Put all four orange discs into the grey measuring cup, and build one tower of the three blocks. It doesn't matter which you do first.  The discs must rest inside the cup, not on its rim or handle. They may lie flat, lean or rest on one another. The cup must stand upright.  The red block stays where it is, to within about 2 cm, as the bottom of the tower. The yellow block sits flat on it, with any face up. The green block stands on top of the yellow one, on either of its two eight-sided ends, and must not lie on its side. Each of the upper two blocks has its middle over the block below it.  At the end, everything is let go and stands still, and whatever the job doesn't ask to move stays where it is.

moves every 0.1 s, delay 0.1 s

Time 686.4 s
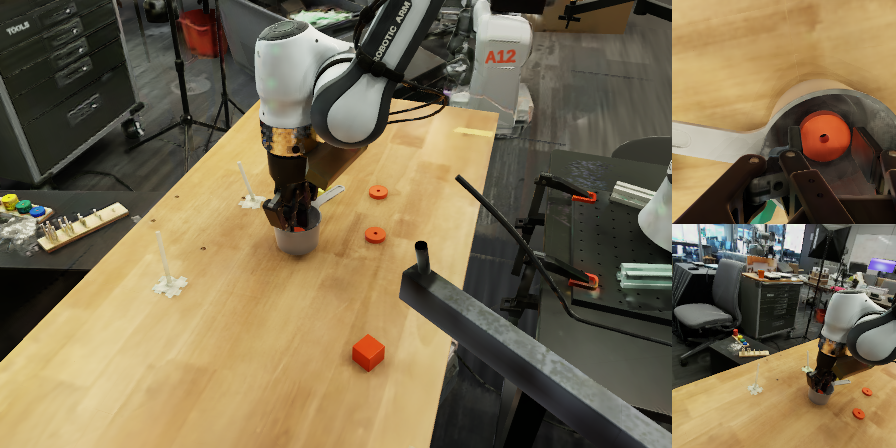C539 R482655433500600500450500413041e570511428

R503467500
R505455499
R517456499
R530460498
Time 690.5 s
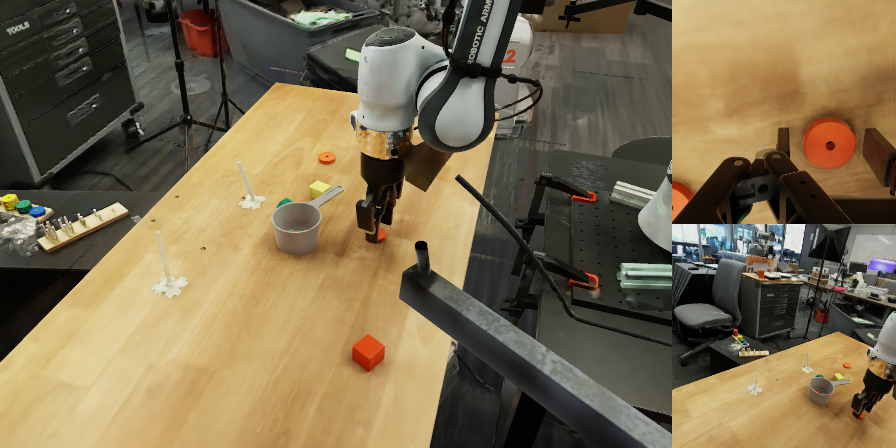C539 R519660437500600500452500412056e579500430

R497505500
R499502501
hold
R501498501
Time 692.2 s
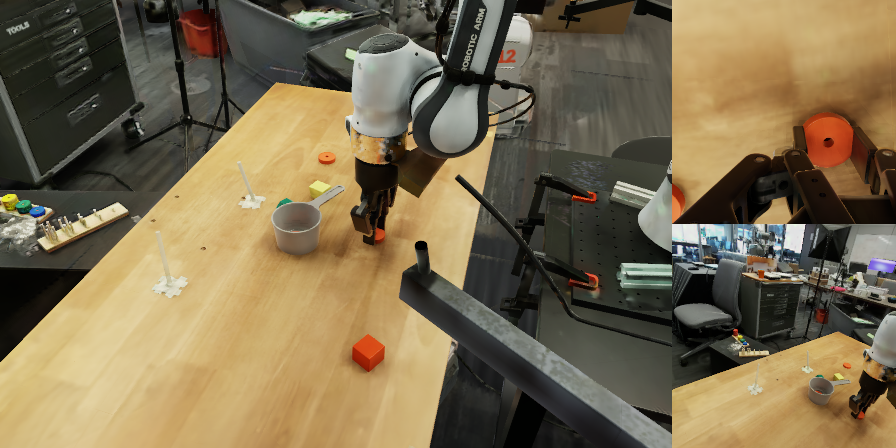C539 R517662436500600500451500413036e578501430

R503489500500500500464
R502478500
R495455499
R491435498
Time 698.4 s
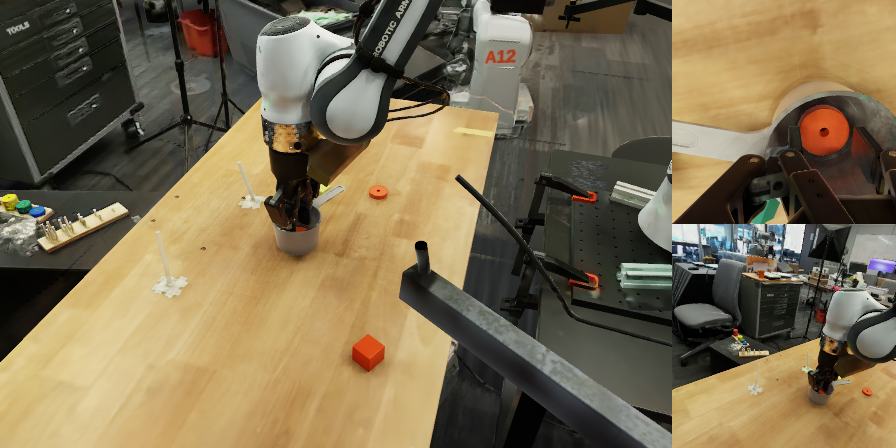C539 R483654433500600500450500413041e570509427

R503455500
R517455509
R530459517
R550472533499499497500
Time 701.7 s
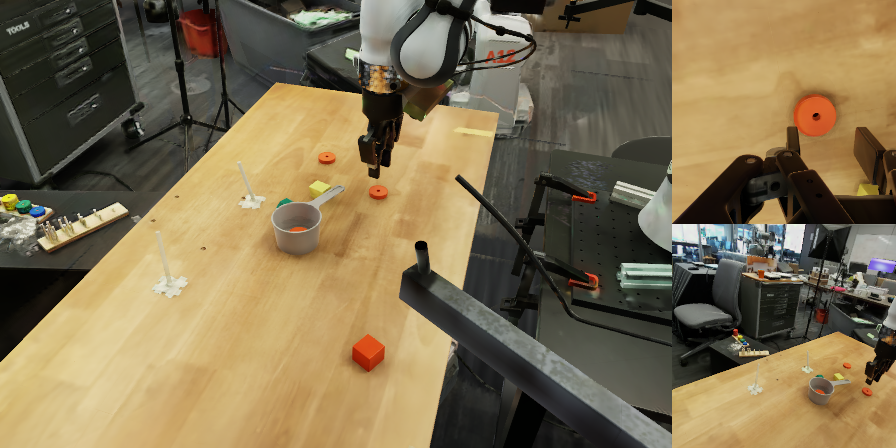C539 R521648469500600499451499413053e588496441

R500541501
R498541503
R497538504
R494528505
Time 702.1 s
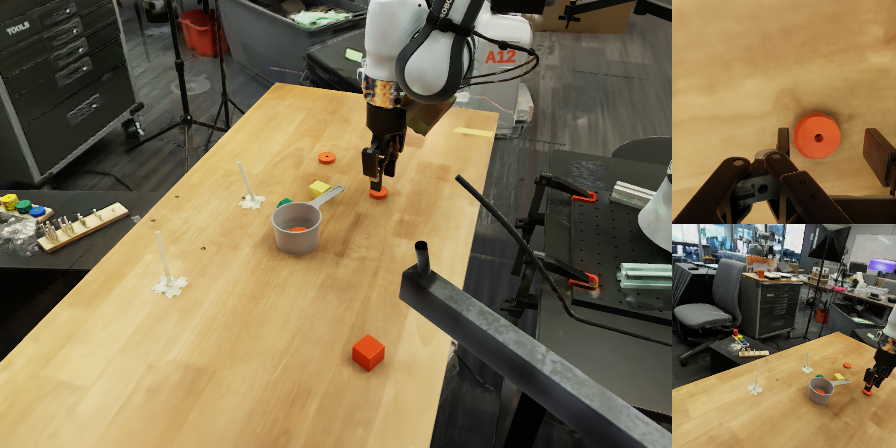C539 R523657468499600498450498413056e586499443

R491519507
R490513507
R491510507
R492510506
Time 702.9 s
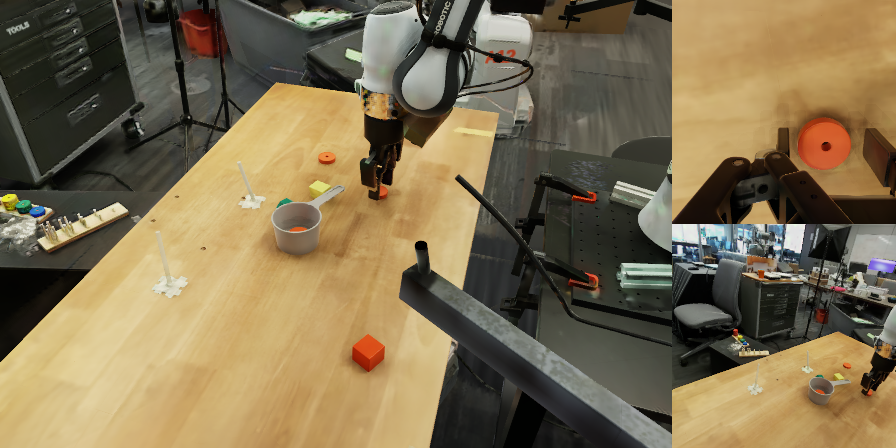C539 R521661469500600500452500413056e582503444

R499502501
hold
R501498500
R501497499
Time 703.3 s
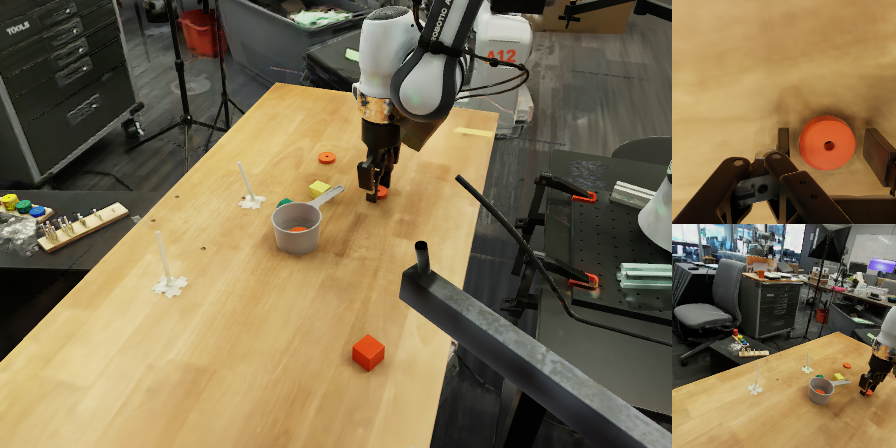C539 R521662470500600500451500413056e581504444

R501497499
R501497499
R501497499
R501497499
R501497499
R501497499
R501497499499500500460
R502497499499500500460
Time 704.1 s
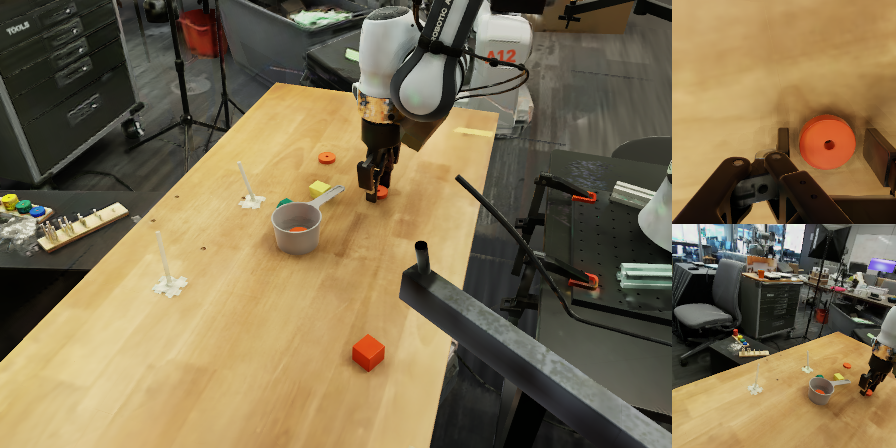C539 R521662470500600500451500413053e581504444

R502498499499500500460
R502498499499500500460
R503499498499500499464
R503499498499500499464
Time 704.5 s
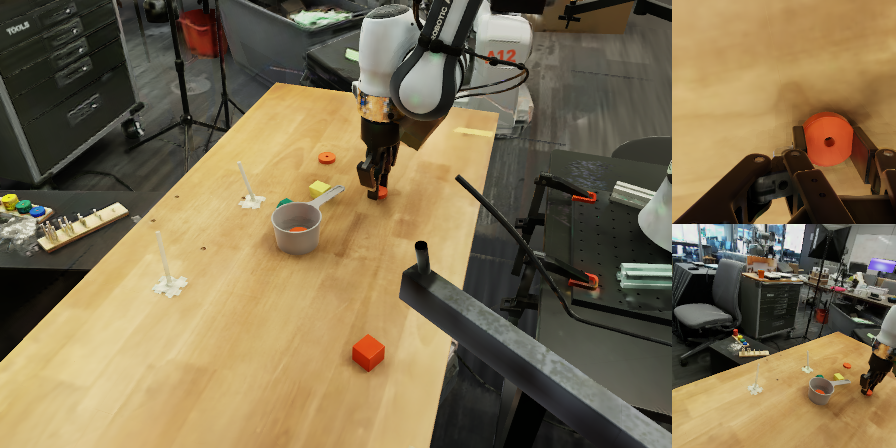C539 R520661470500600500451500413036e581503444

R503490498499500499464
R503481498
R500459496
R498441494
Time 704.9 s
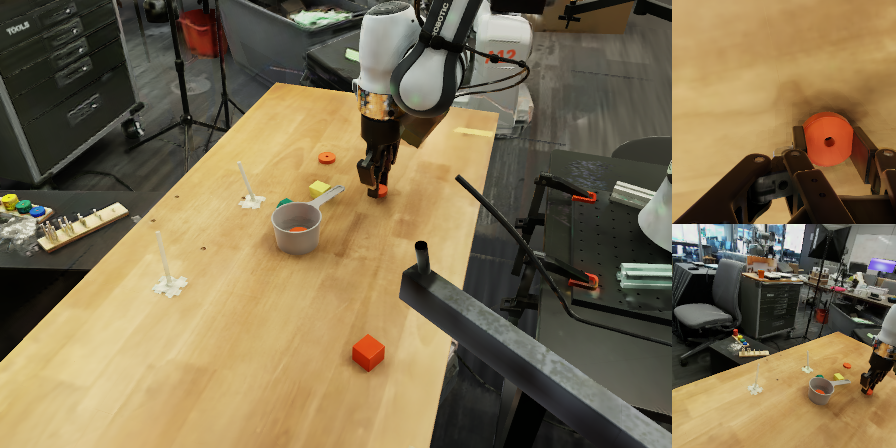C539 R520658470500600500450500413036e584500442

R488428483
R479421472
R465435456
R454451444
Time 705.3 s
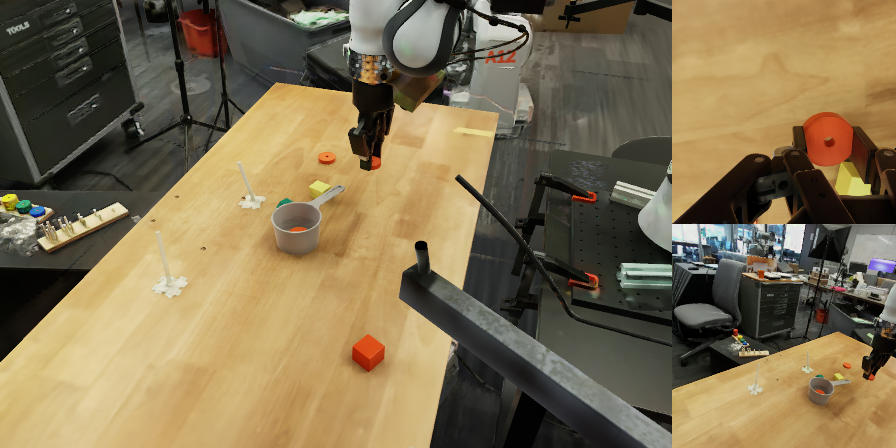C539 R514637465500600500451500413036e591492436

R444475436
R436493434
R434511439
R434524445
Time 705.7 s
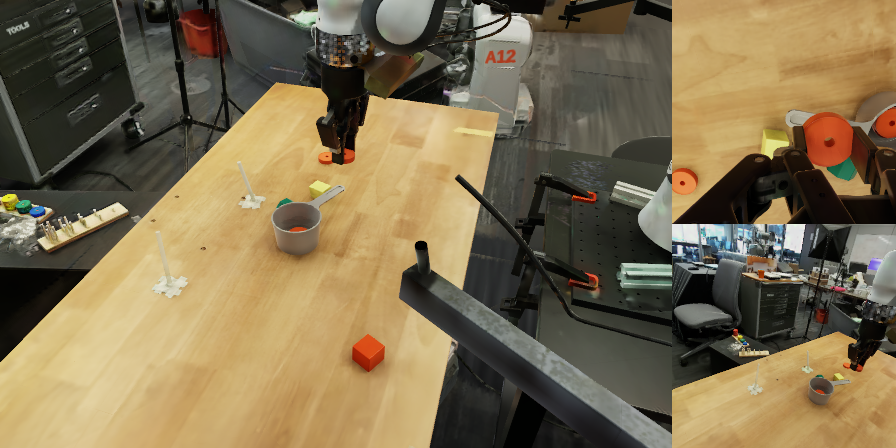C539 R499628445499600501452500412036e590490429

R443538459
R452548470
R466547485
R476543495
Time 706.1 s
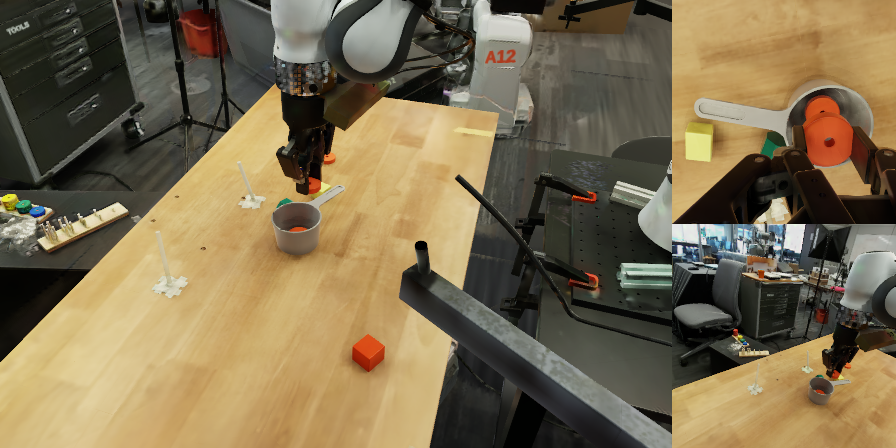C539 R487636432500600499451499413036e581497426

R482530501
R485520503
R486512503
R487509502
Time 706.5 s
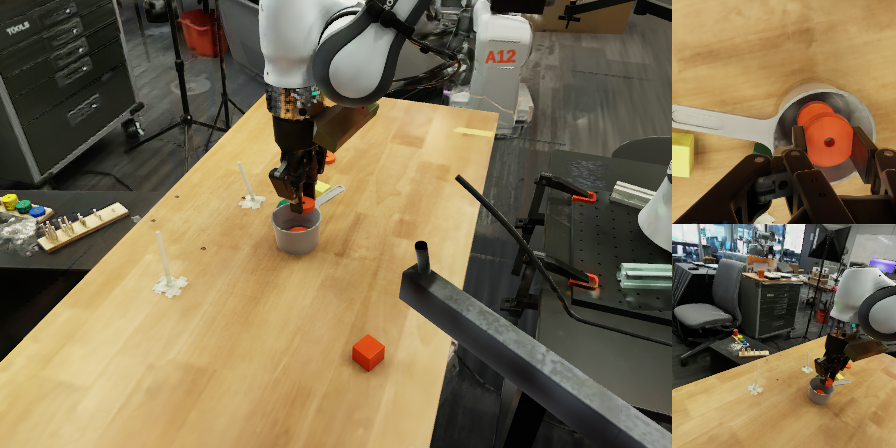C539 R486641432501600498451499413036e576501427

R488509502
R489510502
R491510501
R493508500
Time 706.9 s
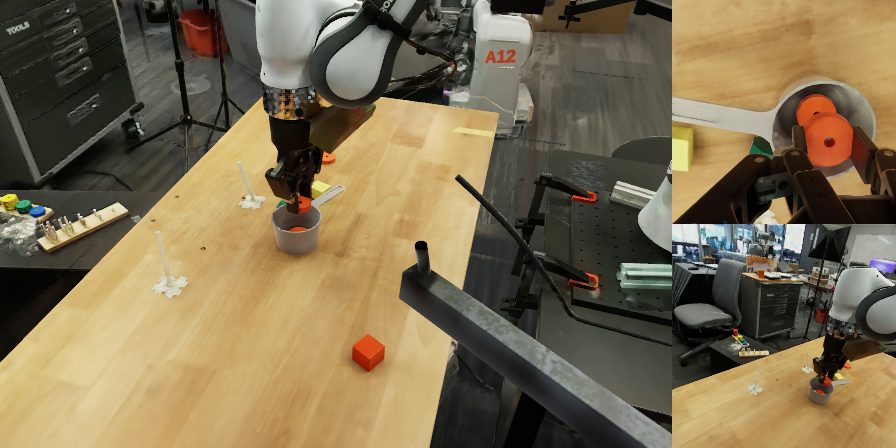C539 R484642433501600499451500413036e575503427

R495505500
R497502501
hold
R500498501
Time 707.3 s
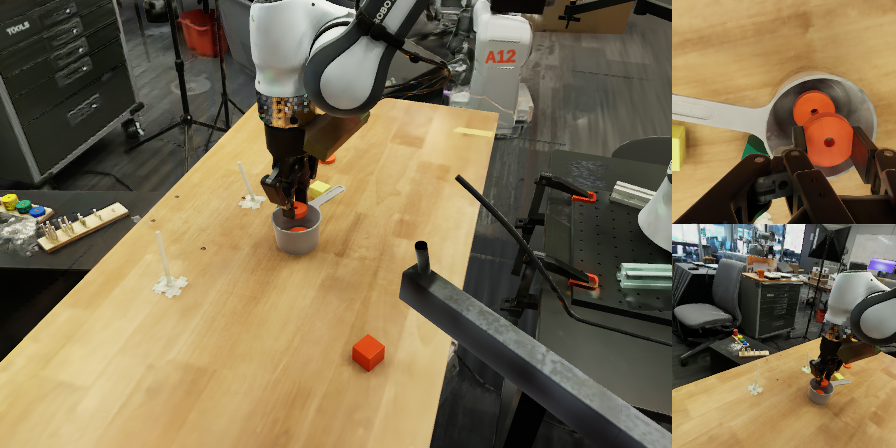C539 R483644433501600500451500413036e574504426

R501498500
R502498499
R502498499
R502498499
R503498499
R503498499
R503498499
R503505499
R504513499
R505521499
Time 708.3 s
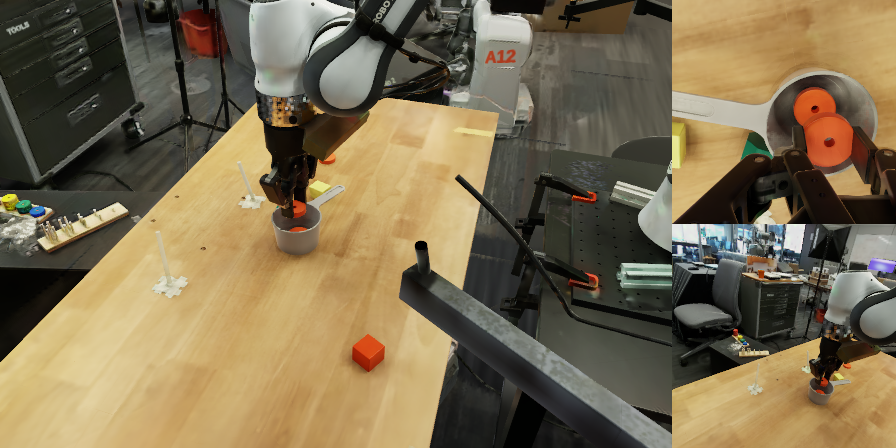C539 R483644433500600500451500413036e573505426

R504528499
R503528500
R501525501
R500517501
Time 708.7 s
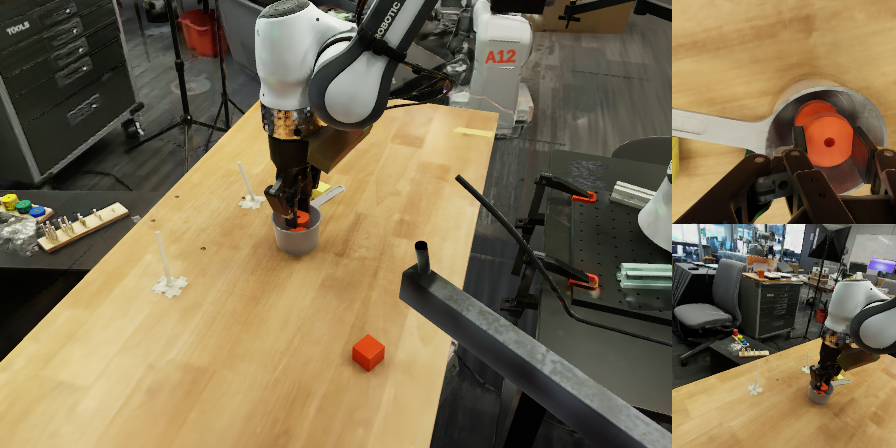C539 R484650432501600499451500413036e572507427

R498511502
R497506502
R497504502
R497504502
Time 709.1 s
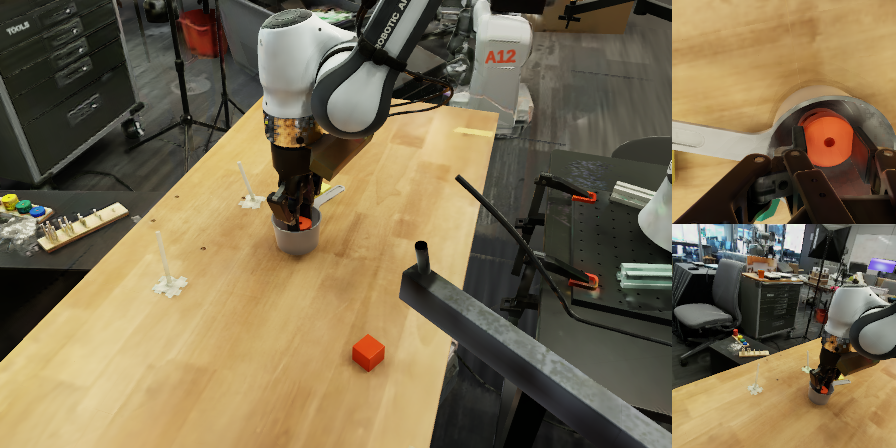C539 R484652432501600499451500413036e571508427

R497504502
R497504501
R497504501
R497503500
R497502500
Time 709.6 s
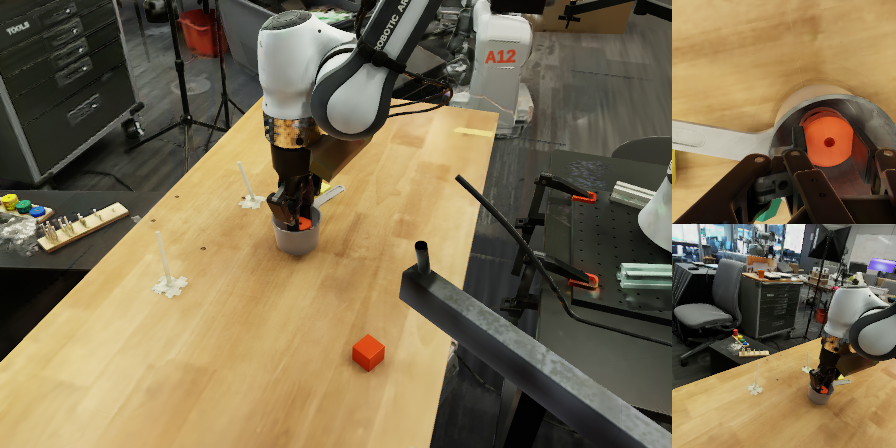C539 R484653433501600500451500413036e571509427

R498501500
hold
hold
hold
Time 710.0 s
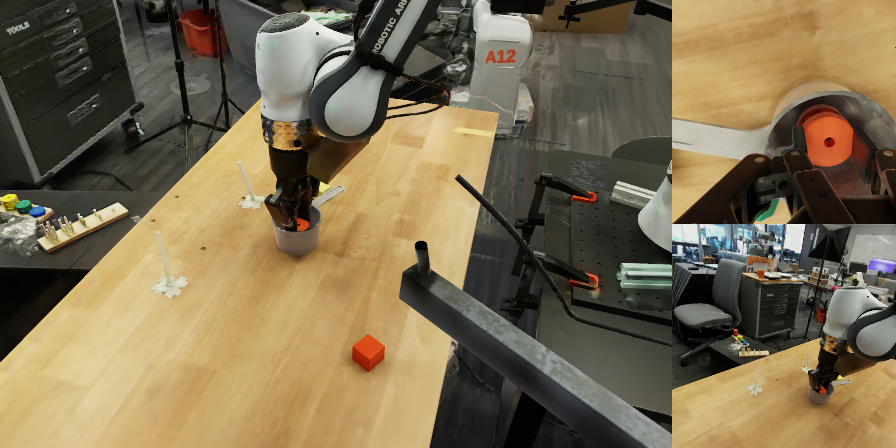C539 R483653433500600500451500413036e570510427

hold
R501499500500500500514
R501499500500500500505
R501490500500500500505
R501481500
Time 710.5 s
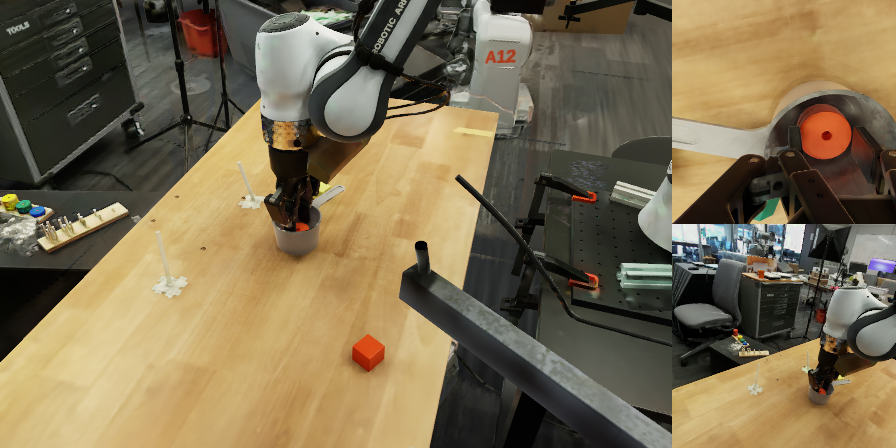C539 R483653433500600500451500413041e570509427

R502468502
R504456503
R510456520
R517461536
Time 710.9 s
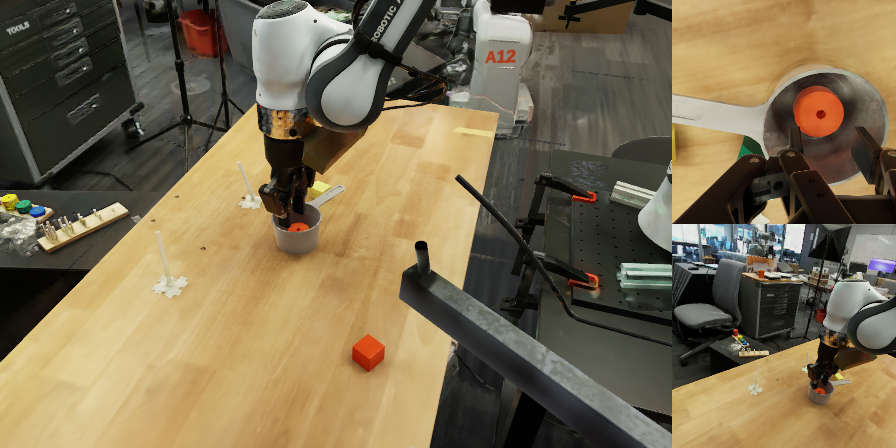C539 R480646434498600501450500413041e572507427

R523474559
R528486575498499497500
R531495582497498497500
R530499582497498498500
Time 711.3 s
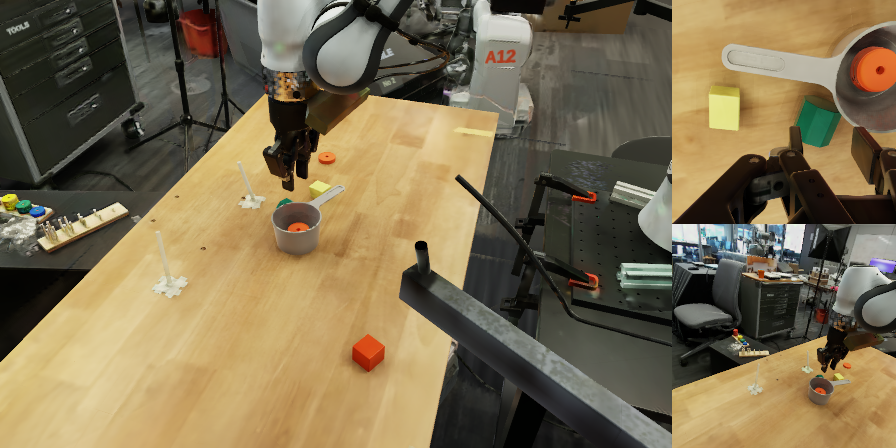C539 R484640456499600503449502414041e576504433

R526501579496498498500
R521503577496497498500
R515506573496497499500
R511510570496497499500
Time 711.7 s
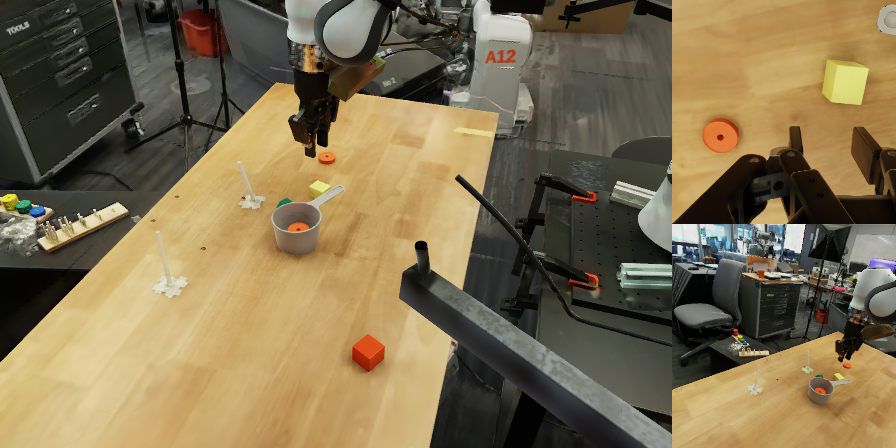C539 R492640482500600504449503414041e579505442

R508515559495498499500
R506519549495498499500
R502520531495498499500
R500520518495497499500
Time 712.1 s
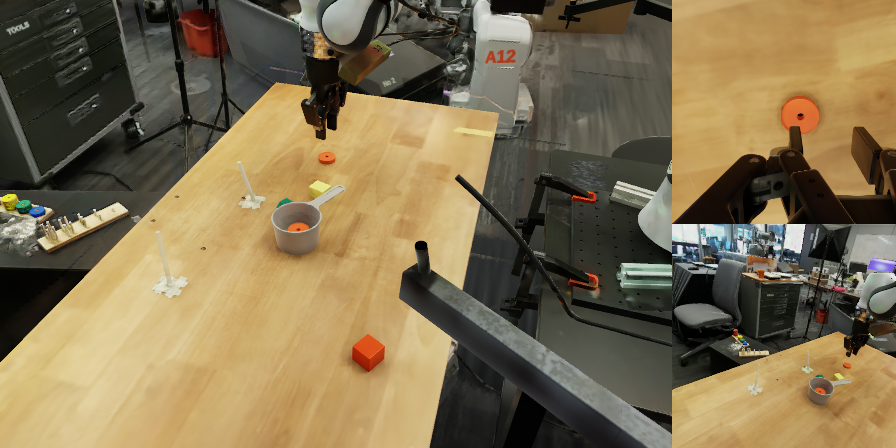C539 R495645500500600504449503414041e579510450

R498514505495497500500
R497508499496498500500
R498502497496498500500
R498499497496498500500
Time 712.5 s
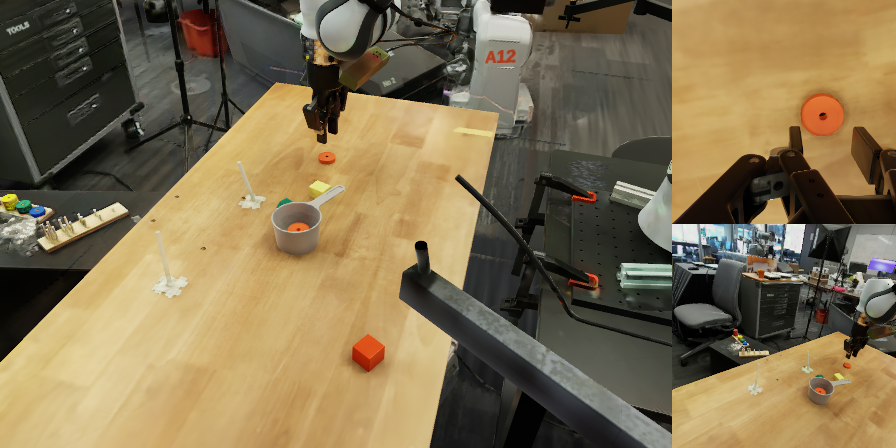C539 R495648503500600503449503414041e578514452

R499499497496498500500
R500499496496498500500
R500500496496498500500
R500500497497499500500
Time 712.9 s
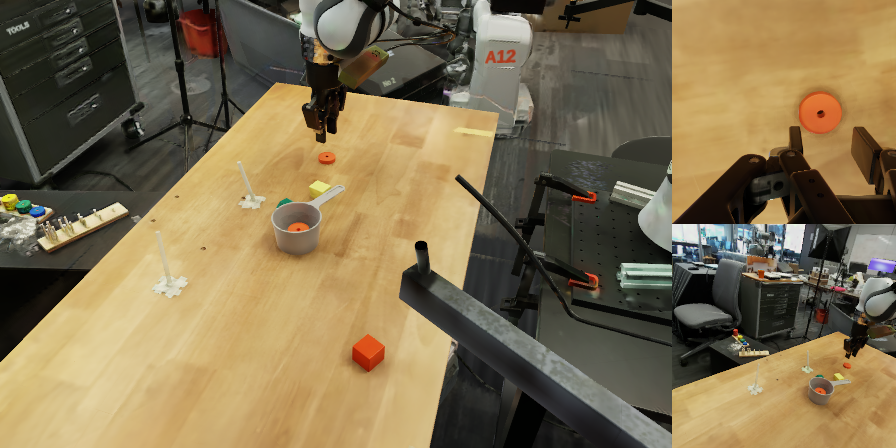C539 R495648502500600501450501413041e578514452

hold
hold
hold
hold
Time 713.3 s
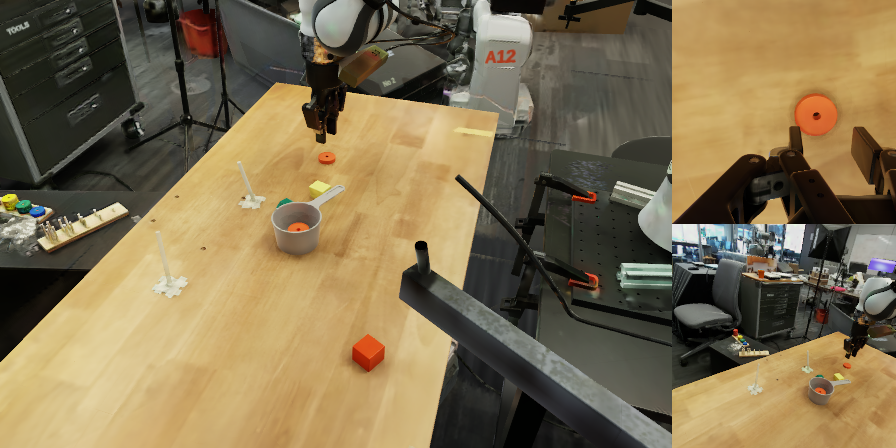C539 R495648502500600500451500413041e578515452

hold
hold
hold
R501510500500500500515
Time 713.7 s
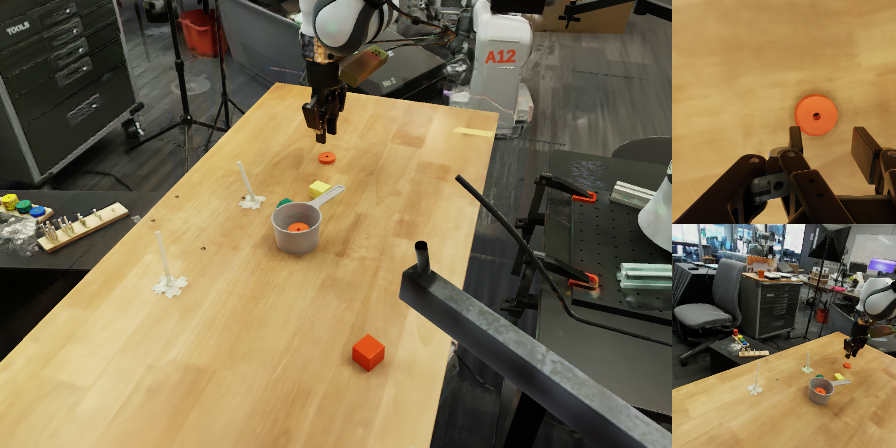C539 R495648502500600499451499413041e578515453

R501520500500500500515
R501531500501500500512
R499538501
R497535503
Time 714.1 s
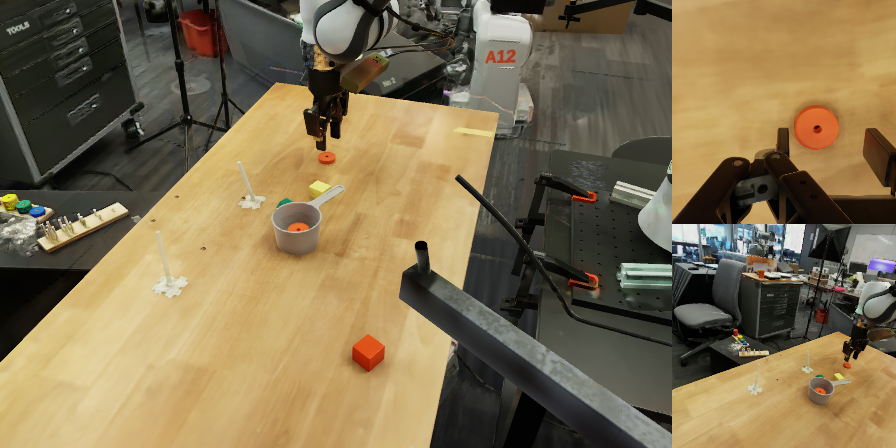C539 R496654500502600498451499413056e577518454

R495529504
R494517505502500502500
R494508506503500502500
R494502506503500502500
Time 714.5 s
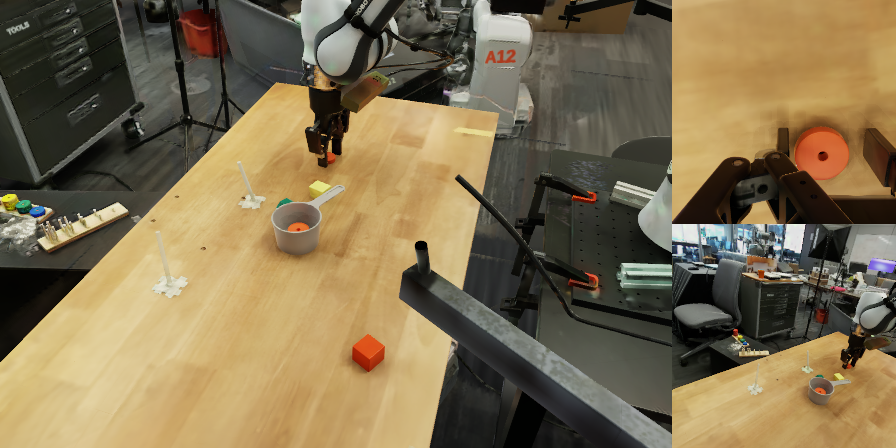C539 R496662500502600497450499413056e575523455

R495500506503500502500
R496500505503500502500
R497501504503500502500
R498501503
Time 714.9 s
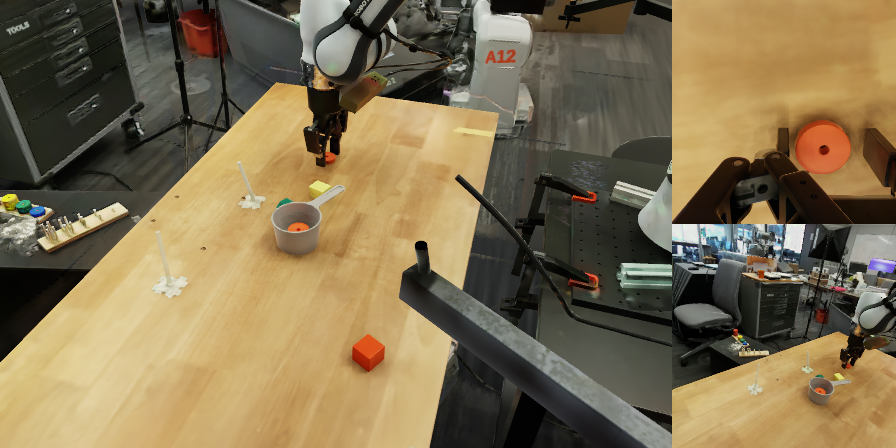C539 R495661501501600498450499413056e575523455

R500501502
R502501501
R503500500
R503500499
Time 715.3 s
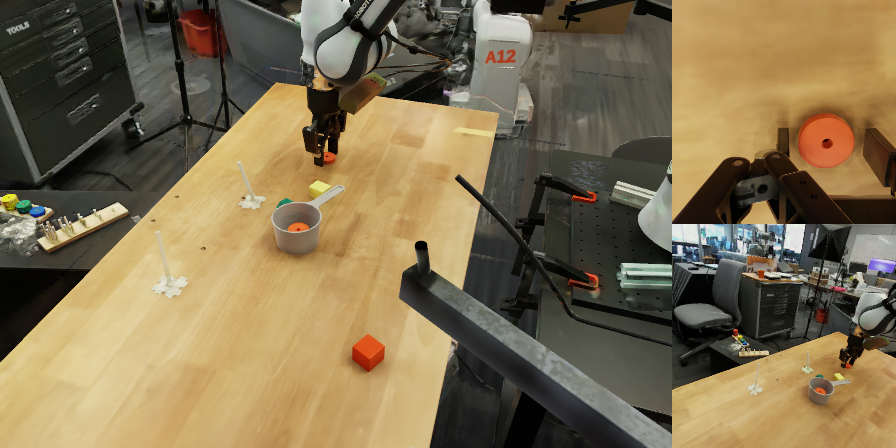C539 R494662502500600499450499413056e575523455

R503499499
R503499499
R502498499
R502498499
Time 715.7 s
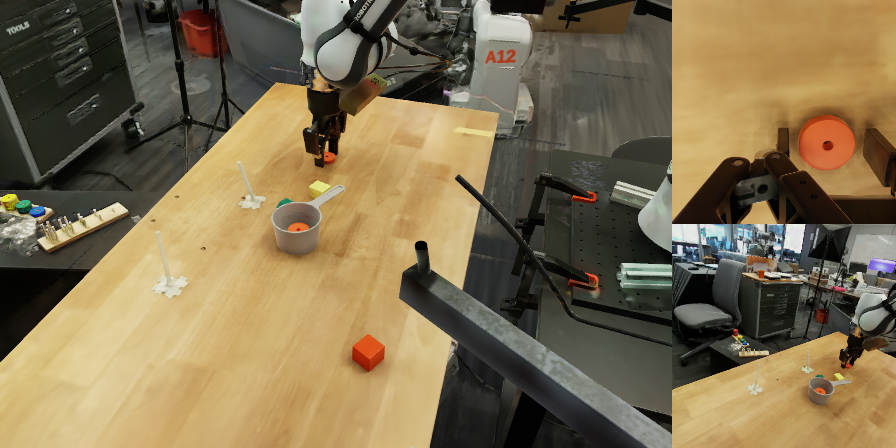C539 R495662502500600500451500413056e574523455

R501498499
R501497500
R501497500500500499460
R501497500500500499460
R501497499500500500460
R501498498499500499460
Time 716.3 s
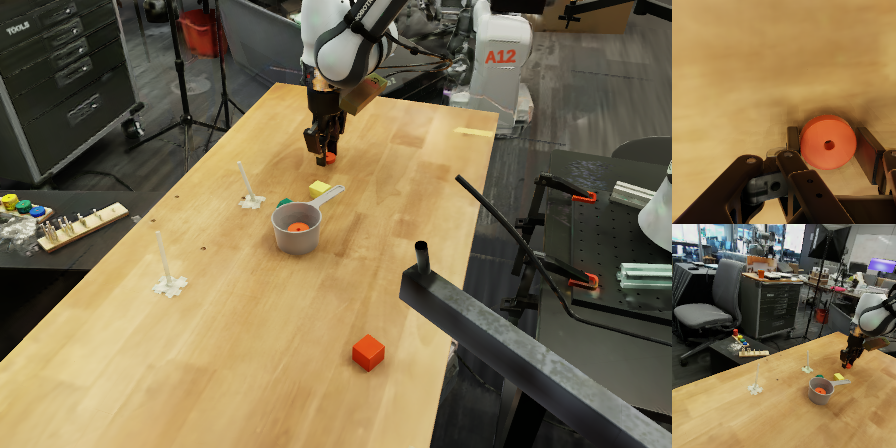C539 R495662502500600500451500413036e574523455

R502499498499500499463
R502499499499500499464
R502490498499500499464
R501480498
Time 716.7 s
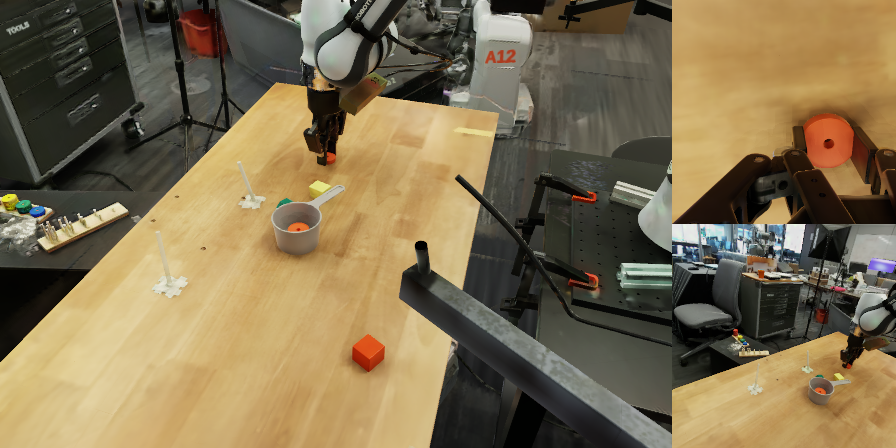C539 R495661502500600500451500413036e575522454

R499465484
R497453470
R494453444
R492458424
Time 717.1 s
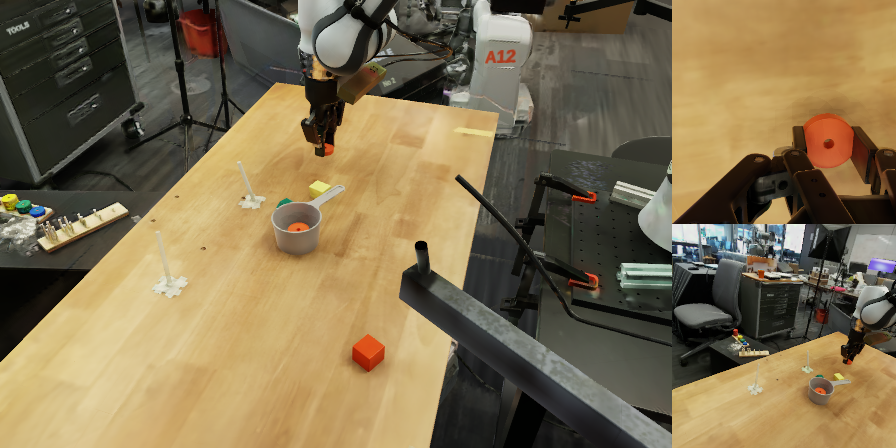C539 R493652497500600501451500413036e576516450

R491469411
R492477406
R492483408
R491485411
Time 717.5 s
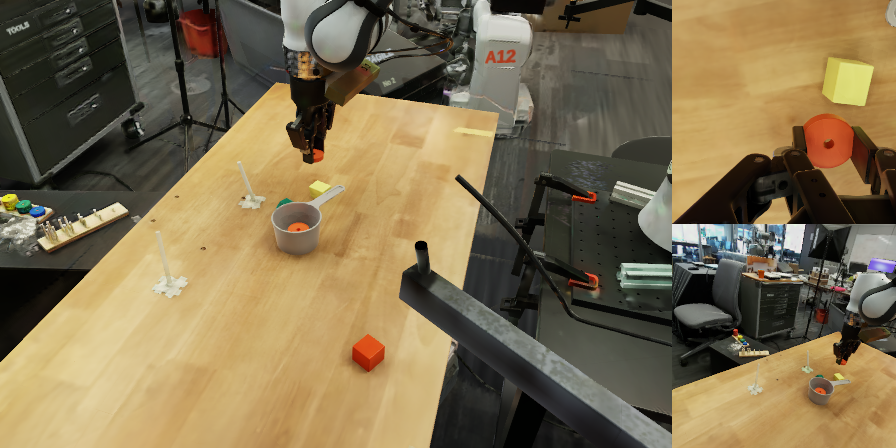C539 R488643469501600500451500413036e576507439

R490488417
R489489422
R489495434
R489500444
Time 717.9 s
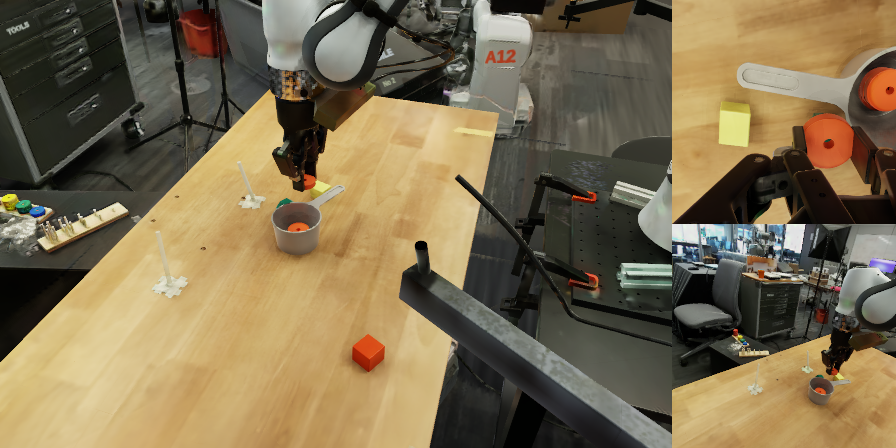C539 R486641443502600500451501413036e576503429

R490506463
R491511477
R492510491
R492509499
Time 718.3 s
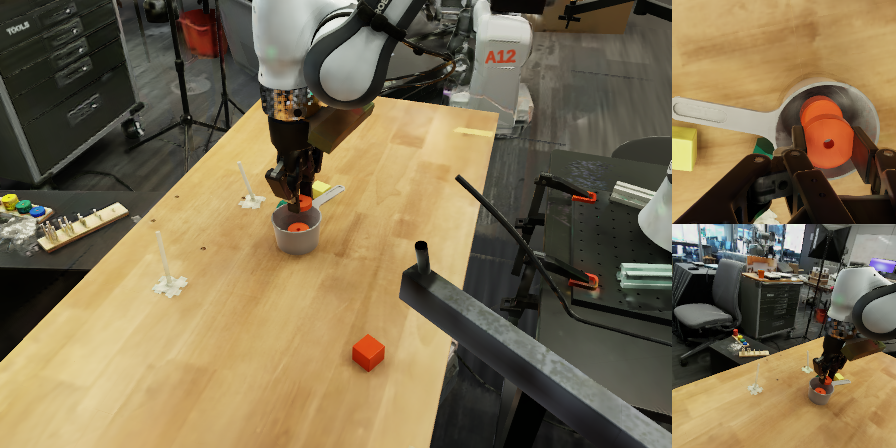C539 R485641432503600500451501413036e575502424

R491507501
R490507502
R489506502
R491506502
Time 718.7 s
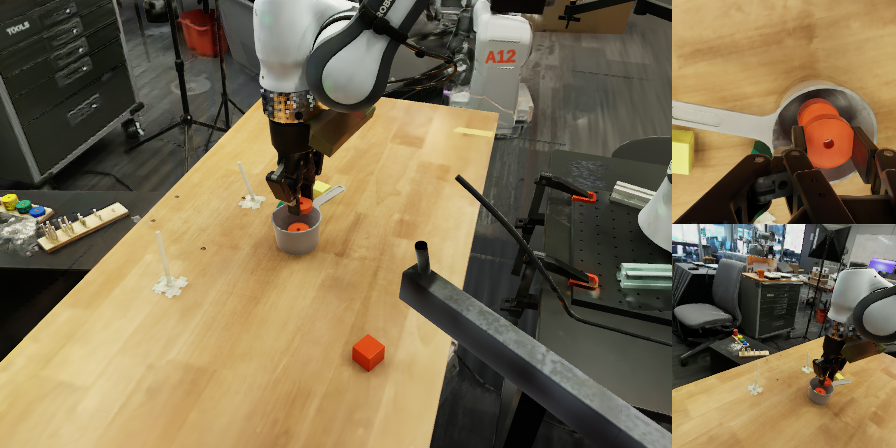C539 R485642432502600500451501413036e575502424

R492505502
R493503502
R494501501
R496499500
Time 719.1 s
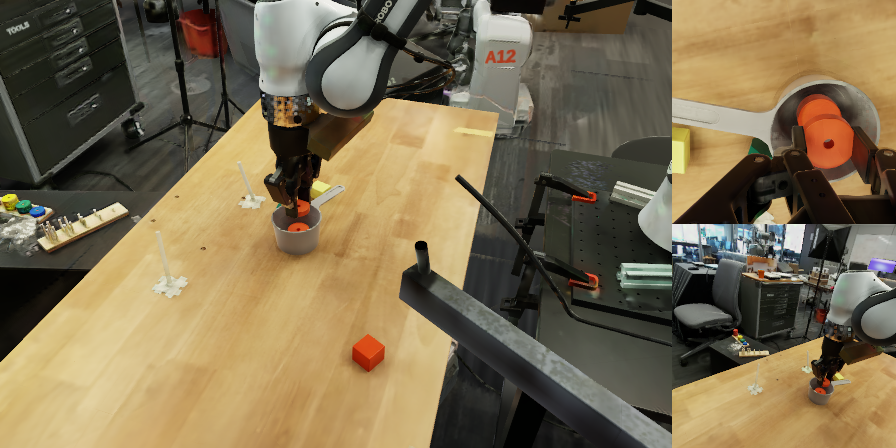C539 R484644433501600500451500413036e574504424

R498499499
R500499498
R501499498
R502500498
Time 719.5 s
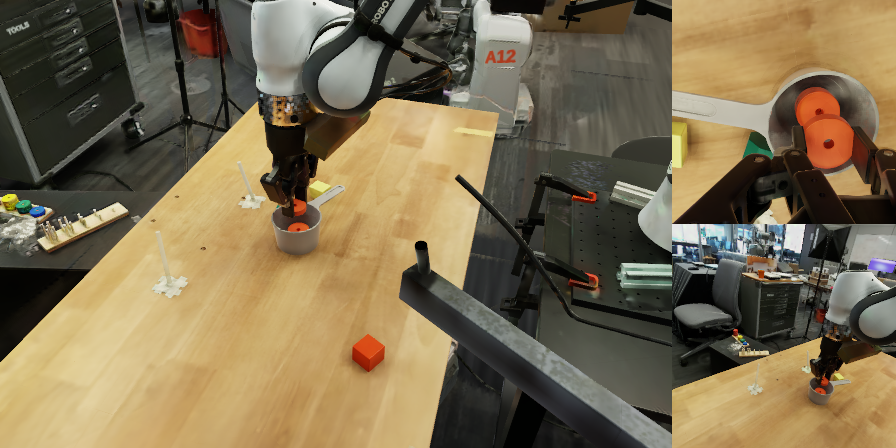C539 R483643433500600500451500413036e574504424

R502500499
R502500500
R502500500
R502499500
R502499500
R502499500
R503506500
R503512500
R503519500
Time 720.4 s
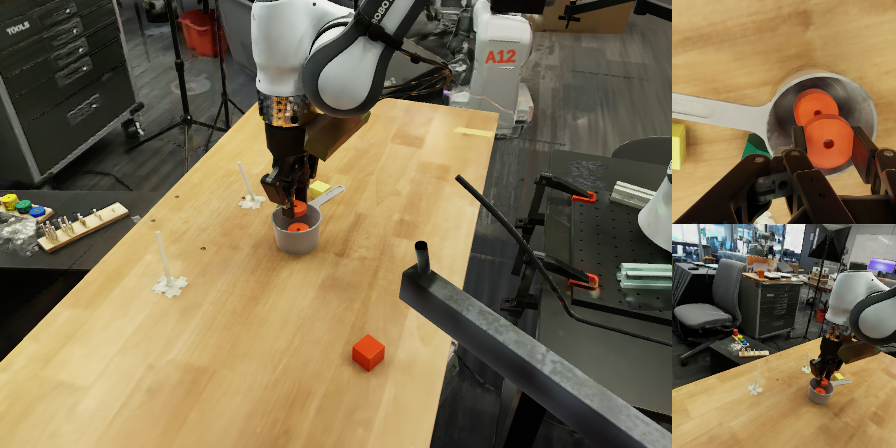C539 R483644433501600500451500413036e573505425

R502523500
R499521501
R495518502
R493511502501500503490
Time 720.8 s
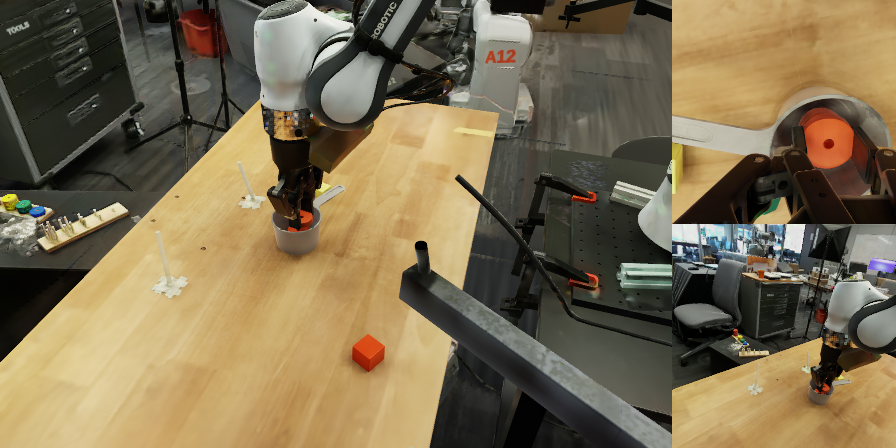C539 R485650432503600499451501413036e572507425

R492506503501500503490
R493503503501500503490
R493501503501500503490
R494501503501500503490
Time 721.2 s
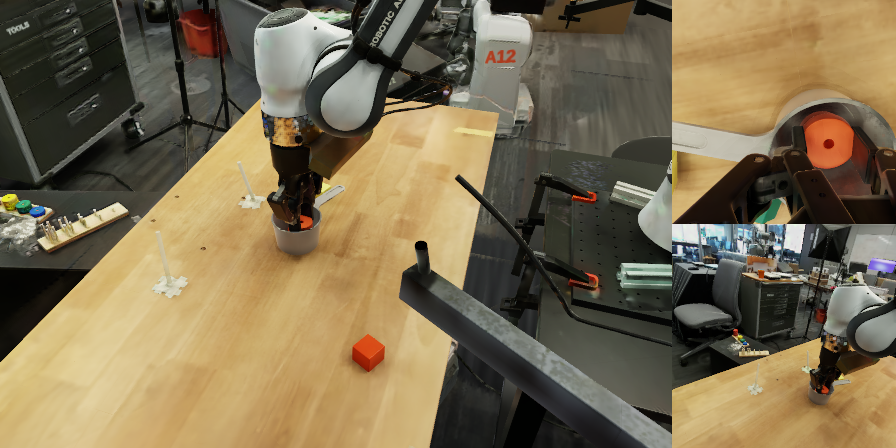C539 R485651432503600499451501413036e571508425

R494501503501500503490
R496501502
R498502502
hold
